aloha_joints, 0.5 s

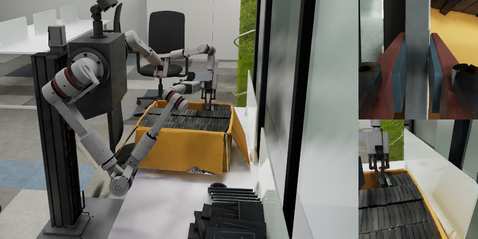R joints 126 -85 -98 -111 71 76 -32, 434 4 462, 34 93 -10, 94 -34 6, 76. L joints -115 -36 115 -113 -78 96 49, 446 454 194, -4 -31 -95, -100 -5 5, 13. Camera 519 -1712 919, -10 93 -34, 99 10 0
[-2.003, -0.622, 2.010, -1.971, -1.355, 1.678, 0.861, 0.16, 2.203, -1.487, -1.702, -1.942, 1.242, 1.322, -0.554, 0.98]

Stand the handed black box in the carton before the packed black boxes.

[-1.997, -0.624, 2.010, -1.968, -1.350, 1.674, 0.866, 0.10, 2.203, -1.487, -1.702, -1.942, 1.242, 1.322, -0.554, 1.00]
